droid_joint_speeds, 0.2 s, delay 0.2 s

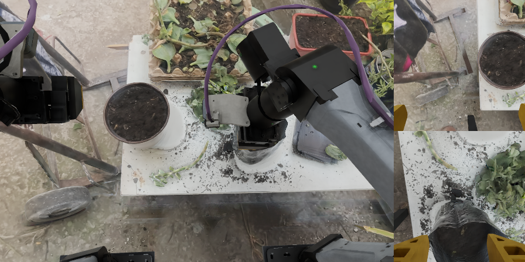R joints 27 89 82 -72 -8 -62, 269 -68 187, 11 22 -97, 99 -3 10, 46. L joints 12 77 98 -82 5 12, 279 272 316, 48 1 -88, -2 -100 -2, 93. Camera 62 43 719, 35 -4 -94, -4 -100 2

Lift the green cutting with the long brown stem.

[0.24, 0.36, 0.11, 0.04, 0.02, -0.43, 0.51, 0.00, 0.00, 0.00, 0.00, 0.00, 0.00, 0.00]
